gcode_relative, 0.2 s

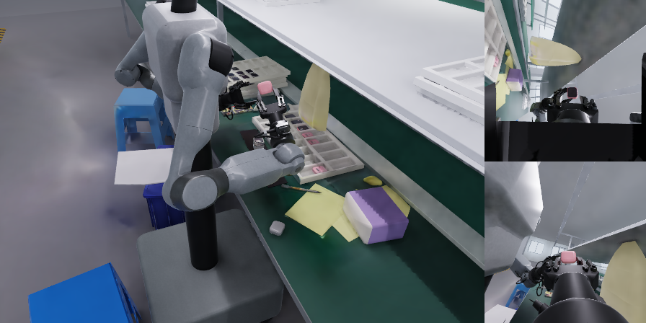R 261 -30 338, 15 93 32, 94 -23 24, 50. L 239 22 310, 41 -79 46, -13 44 89, 62. Camera -251 -1084 878, 30 75 -59, 93 -37 0

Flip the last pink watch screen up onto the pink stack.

T1 G91 G1 X0.4 Y-0.4 Z-0.3 A0.0 B0.0 C0.0 S25.2
T2 G91 G1 X0.8 Y2.9 Z1.9 A-0.8 B1.2 C1.1 S62.7
